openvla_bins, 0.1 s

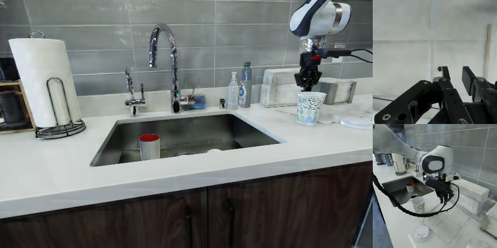R 526 -138 791, 6 96 29, -94 15 -32, 24. Camera 231, -4 -95 -32

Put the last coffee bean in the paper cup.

129 134 132 129 132 130 69
